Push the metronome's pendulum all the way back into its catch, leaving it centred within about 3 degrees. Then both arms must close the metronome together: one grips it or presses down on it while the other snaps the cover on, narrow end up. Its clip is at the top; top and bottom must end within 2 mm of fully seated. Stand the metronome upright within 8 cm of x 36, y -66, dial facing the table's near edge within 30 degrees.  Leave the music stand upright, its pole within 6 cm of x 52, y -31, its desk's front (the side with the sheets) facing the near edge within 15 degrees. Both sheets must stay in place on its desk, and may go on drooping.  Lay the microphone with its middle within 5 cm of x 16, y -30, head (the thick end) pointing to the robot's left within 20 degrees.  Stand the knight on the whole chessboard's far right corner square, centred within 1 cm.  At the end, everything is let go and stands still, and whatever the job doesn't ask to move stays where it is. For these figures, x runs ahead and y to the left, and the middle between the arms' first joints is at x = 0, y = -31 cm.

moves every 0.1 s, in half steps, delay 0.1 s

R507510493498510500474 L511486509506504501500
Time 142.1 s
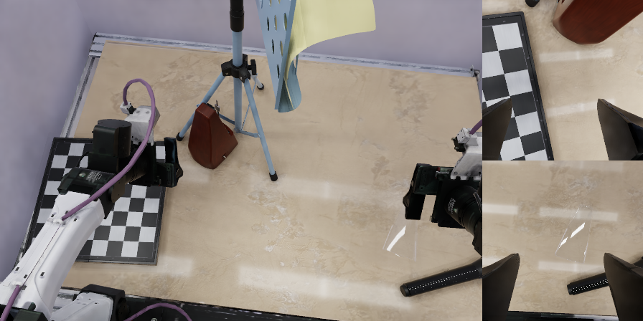C565 R586671312504575566600501494088 L453697339529575560596479479087

R516518484498520500474 L522472518513508505500
R527532473496534500482 L538452530523516507500
R538536465498546500500 L549430545531520508500
R533522474502538498500 L538428550531516506500
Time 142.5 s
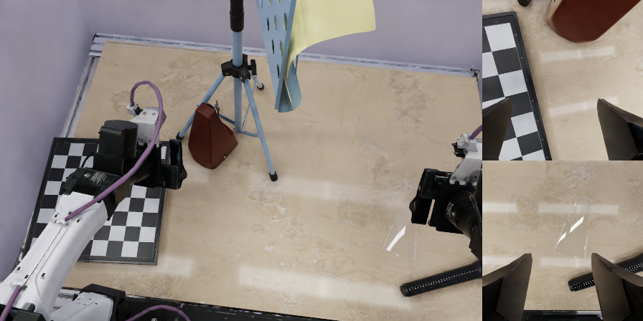C565 R588676309509578562599501484062 L457696338531574559595482473087

R537522476502542498500 L539414560539518506500
R540524477502546498500 L541410562541520505500
R534524482502540500500 L536422554537518504500
R538526478502544500500 L545412559541522503500
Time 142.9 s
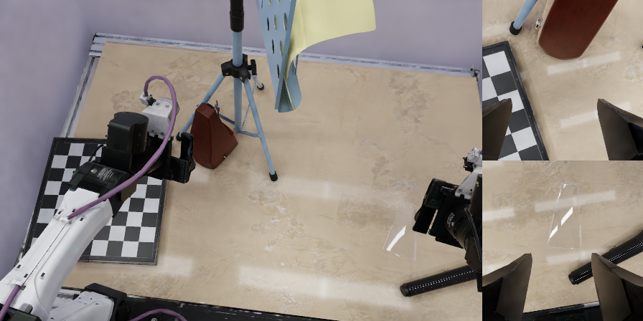C565 R592682304520579557594500466062 L462689344535568565592488463087

R541526475504550498500 L547408561543524503500
R549534468502556498500 L549408559542524501500
R552538466502560498500 L549408557542524501500
R555538467504562498500 L533426542532516498500
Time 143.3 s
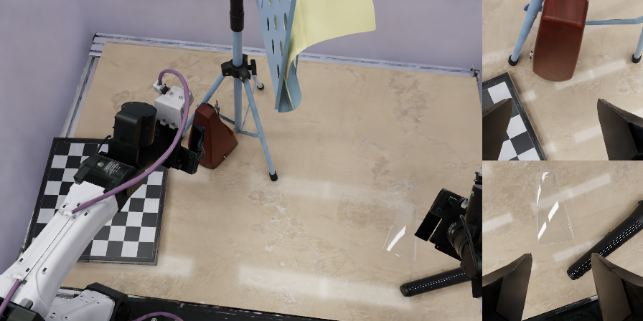C565 R597688298531581549585499447062 L468682349540560570589495454087

R554538466504562498500 L524440531526512497500
R552538466504562498500 L519450524520508496500
R553536468504562498500 L516454520518508496500
R553536468504562498500 L516456518516506496500
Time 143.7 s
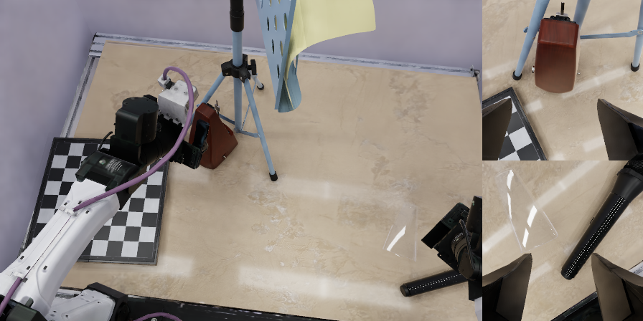C565 R604695292543583536566499425062 L469680351541557571588498452087

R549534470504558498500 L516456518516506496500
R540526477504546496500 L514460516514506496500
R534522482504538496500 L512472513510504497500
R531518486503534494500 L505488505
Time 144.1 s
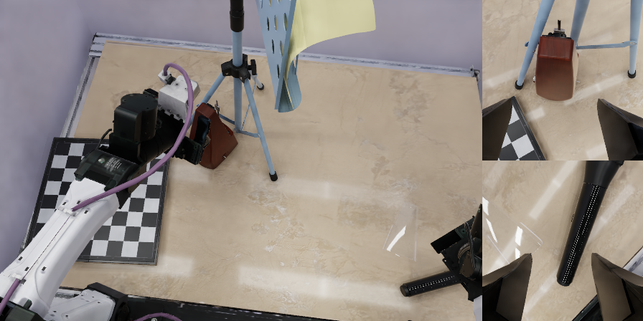C565 R609700287549583526547500412062 L470675353543552574586500449087

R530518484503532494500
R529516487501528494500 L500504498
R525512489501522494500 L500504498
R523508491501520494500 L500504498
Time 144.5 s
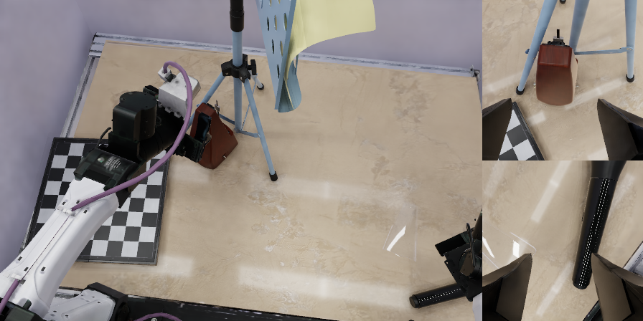C565 R611703284551584519536500407062 L471674353544551574586500449087

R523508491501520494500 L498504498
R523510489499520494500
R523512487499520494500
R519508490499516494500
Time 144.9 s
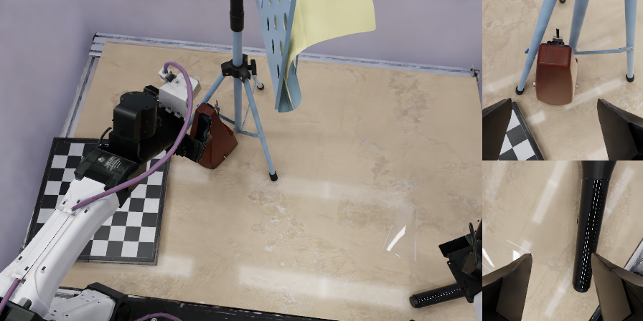C565 R613705283552584516530500404062 L471674353544551574586500449087

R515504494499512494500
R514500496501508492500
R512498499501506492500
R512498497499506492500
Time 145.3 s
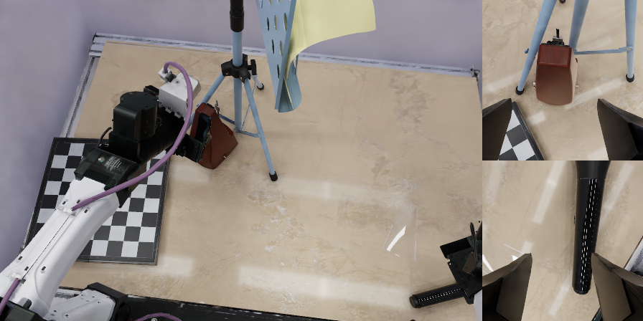C565 R613706283552584514527500404062 L471674353544551574586500449087

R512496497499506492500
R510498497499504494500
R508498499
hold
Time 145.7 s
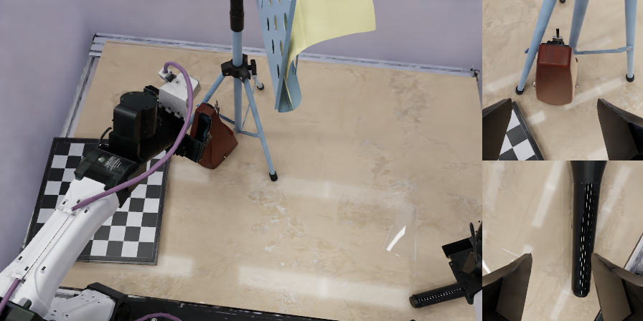C565 R615705282554583513525499403062 L471674353544551574586500449087

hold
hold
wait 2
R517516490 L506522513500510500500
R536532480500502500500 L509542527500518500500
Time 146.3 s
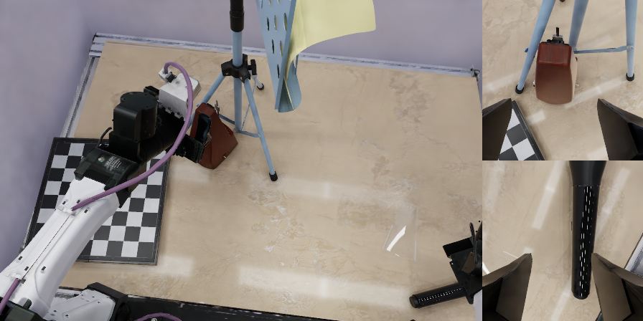C565 R615705282555582513525499403062 L471675353544552573586500448087

R551546472 L514554535500522500500
R552550480502494502500 L514556537502520500500
R534530502506488501500 L511536523504514500500
R522526518508484501500 L512526519506512499500
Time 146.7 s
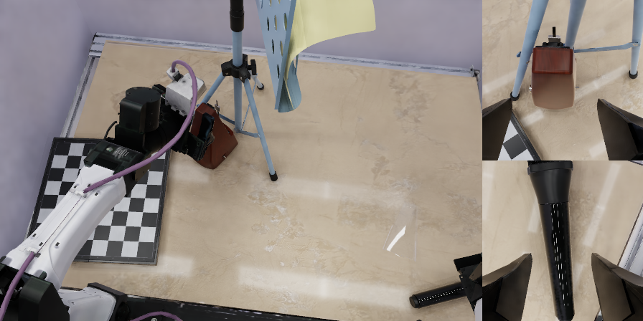C565 R623714274556583505515496401062 L473682357550554568581498441087

R513524525508482501500 L512522521506508499500
R506534519508486501500 L513530525506506499500
R502538518506488501500 L513538525
R500526520506490501500 L510528519
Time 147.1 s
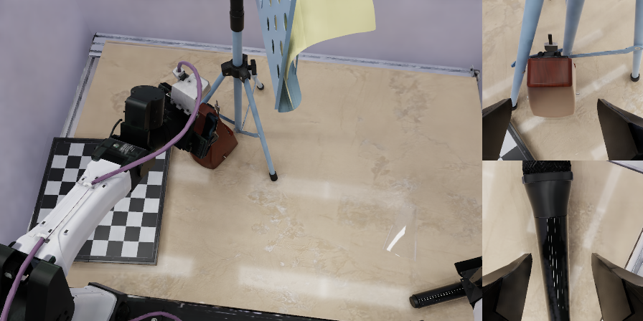C565 R625719274556583507519496402062 L475685361552553567580499439087

R501522522508490501500 L512524515
R503518524508490501500 L512522513
R498522520508490501500 L512524513
R498518518506492503500 L507524511
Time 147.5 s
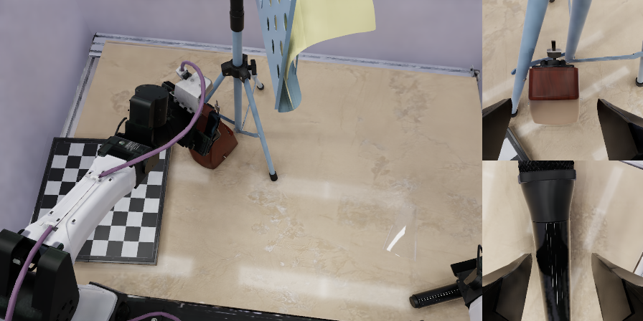C565 R625723274556583508519496402062 L476687363552552568580499439087

R498508518506492503500 L507522509
R498502518506492501500 L509522509
R498500516506492503500 L511522511
R496500515506492503500 L513524511
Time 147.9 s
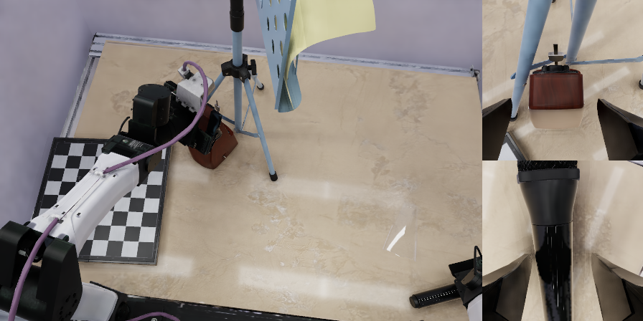C565 R625724275556582508519497402062 L477689364552552568579499439087

R496500515504492504500 L509520509
R495500511504494504500 L505514507
R497500508502496502500 L503508506
R497500506 L502506504
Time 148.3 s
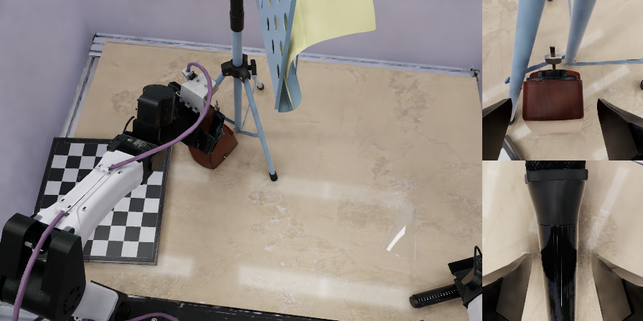C565 R625724276555583511522499402062 L478691365553552567579499439087

L500506502
L500508502
L500508502
L500510500
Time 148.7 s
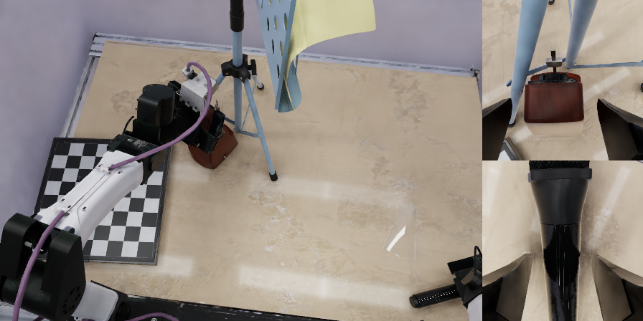C565 R625724277555583512522499403062 L478690366553551568579499439087

L498512498
L498508498
L498504498
hold
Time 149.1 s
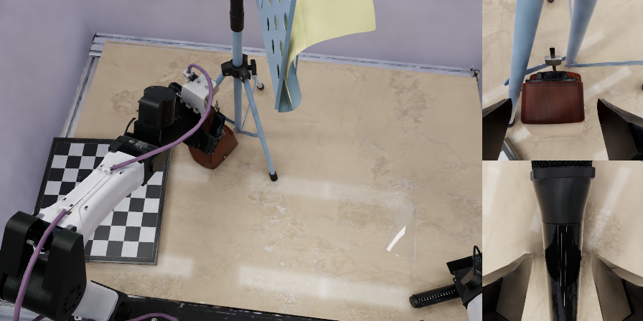C565 R625724277554583512523499403062 L478692365553552568579499439087

hold
R502498498500500500460 L500498500500500500460
R502498498500500500460 L500498500500500500460
R502496498500500500460 L500498500500500500460
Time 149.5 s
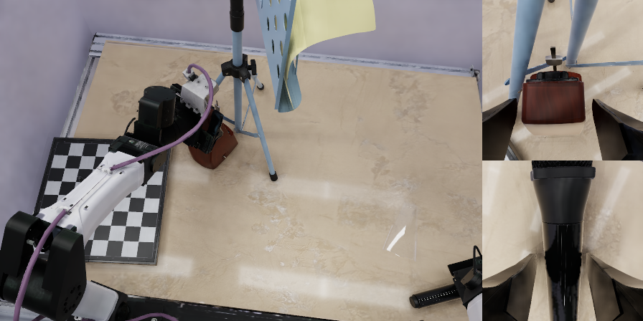C565 R625724277554583512523499403034 L478692365553551567579499438060

R502496500500500500467 L498496500500498500460
R502496500500500500467 L498496500500498500460
R502494500500500500467 L498496500500498500460
R505466509504496496490 L503478508506500497490
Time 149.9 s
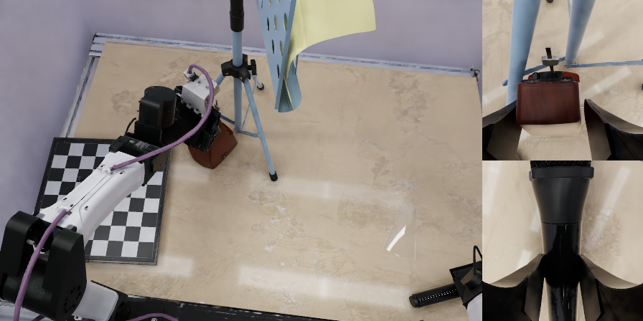C565 R625724277554583512523499403034 L478692365553551567579500438060

R506438519505490493490 L506460513511500495490
R501428528507480493490 L500432504519500492490
R496428539507470491490 L495406495525502489490
R481444546504458496490 L489396471525502489490
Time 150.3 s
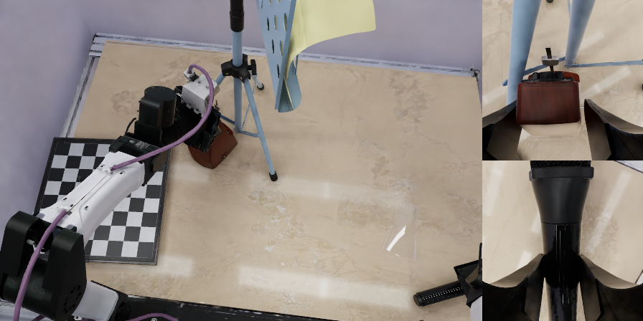C565 R625716280556581518528501404034 L478692365553552568579500439060

R468454552500450500490 L488388451525504489490
R459458567500446500490 L510388445525512489490
R457460581502446498490 L530394450525518489490
R464468571502458498490 L538410465523518489490
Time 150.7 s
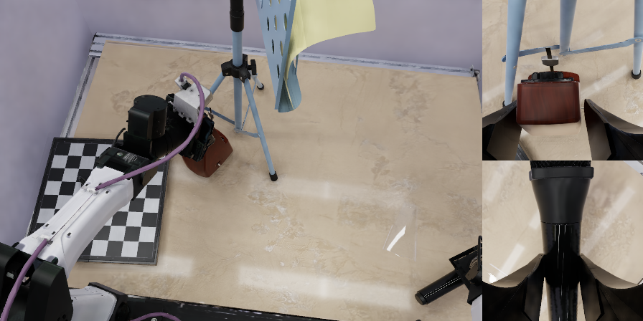C565 R619712288550581530551500414034 L476685356553550568579500438060

R464476573502462498490 L553430468521524492490
R464478575504466498490 L559436467521528490490
R461476581506466497490 L561434469521530490490
R456474588508462497490 L565428466523538487490
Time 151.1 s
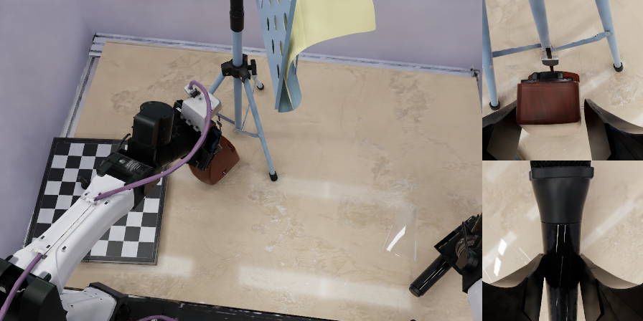C565 R612712297542583536567499426034 L482686350558553562573500431060

R454472592510460497490 L564424464525544487490
R463470581512466497490 L553422474525540487490
R458472573514462496490 L549424470525546487490
R451472564514456496490 L546424466525554487490
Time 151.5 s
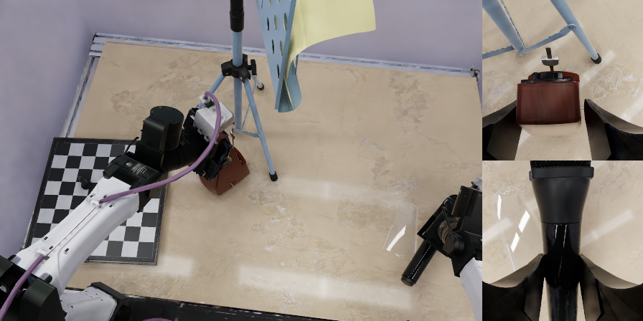C565 R605711305535584542579498439034 L487687345567553552562499422060

R440472557514448496490 L546426462524562485490
R434474552514444498490 L544426459522566485490
R432474542514444498490 L540424461522570483490
R431474532514442498490 L532424466520570484490
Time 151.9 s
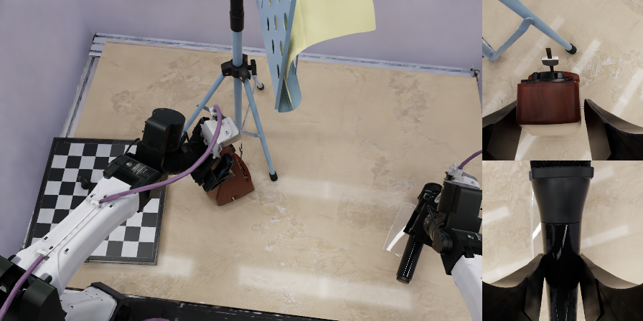C565 R595711309523584549592499460034 L490688337577554533541498409060

R428474522514442498490 L529430469520570484490
R427476512514440500490 L526438463516570484490
R428484500510440501490 L525442455514570482490
R426492488508440501490 L523446451510570481490
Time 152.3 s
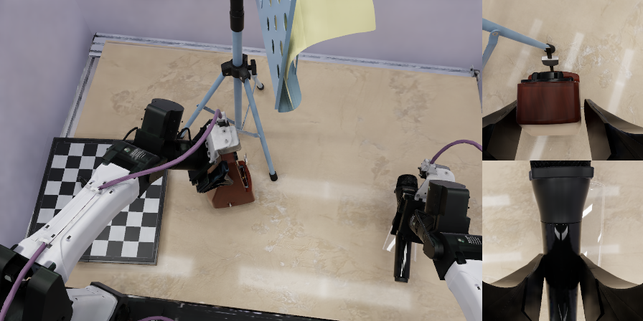C565 R585708311509582557599499485034 L491687333583554513515500401060

R423498479504440500490 L521448453508562479490
R420500473504440500490 L519450458505556477490
R422500469502440502490 L518462464505544477490
R424502467502440502490 L517470470503534475490
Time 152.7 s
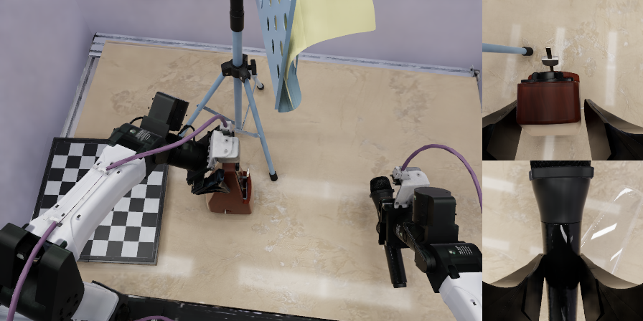C565 R575708308493581558599498513034 L492688329583555493492500400060

R428502466500442502490 L511494477500522482490
R428502468500444502490 L506514481496512486490
R443502474500454502490 L504518481493508489490
R440502473500454504490 L504508483493506489490
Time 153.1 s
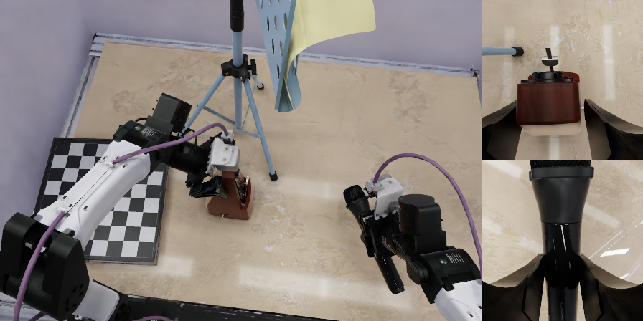C565 R565708304479582554592498538034 L492691328584554489487501401060

R436502469502450504490 L504506483493506493490
R425500464502444504490 L502504484493506495490
R419500461502440504490 L502504484493506495490
R417500461500440504490 L502506484493506495490
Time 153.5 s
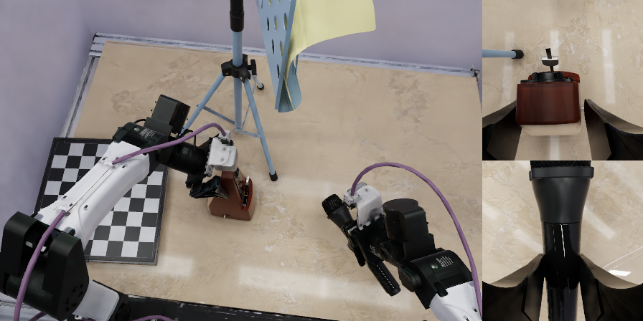C565 R556709300468582548581498559034 L492691328584553489487501401060

R415502462500440504490 L502504484493506495490
R409502464498442504490 L502504486493504495490
R406502467499442506490 L502504486494504497490
R399496476501444508490 L501504488494502499490
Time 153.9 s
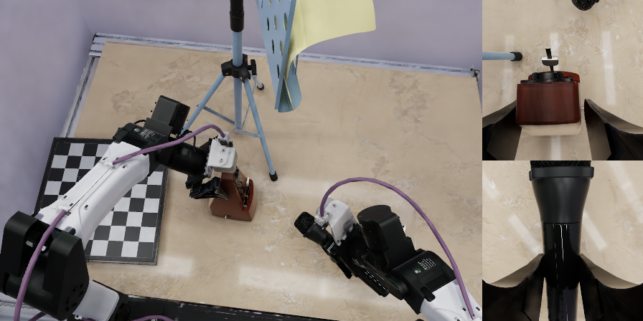C565 R545711293458584534561499579034 L492691327585551488485501401060

R390484487505448511490 L501504490494502499490
R400474502510458515490 L499504492494500499490
R394470510512464517490 L499504492494500501490
R393472514510470517490 L499504492494500501490
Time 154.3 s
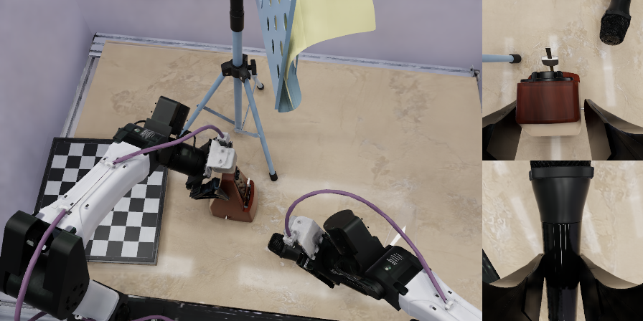C565 R533713289452585522543500590034 L492691327585550487484501401060

R381476514508470515490 L497504494494500503490
R401476515508478515490 L497504494494500503490
R401478517508484517490 L498502496
R400480520508486517490 L498502496
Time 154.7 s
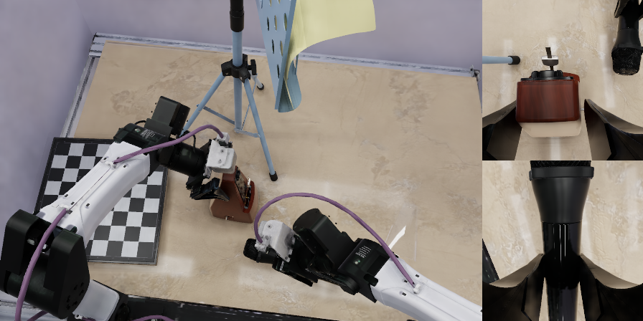C565 R521714289450585516531500595034 L493691327586549486483501401060

R393482518508486515490 L496502498
R396490520506488515490 L496502500
R408496521506490515490 L496502500
R432490520506494515490
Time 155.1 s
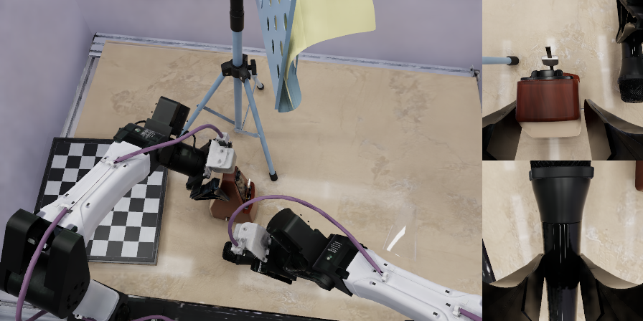C565 R510717289448585512523501597034 L493691327586549486483500401060

R449500516506496513490
R461502513506496515490 L496502500
R465504512506494513490 L496502500
R474510505503496510490 L496502500
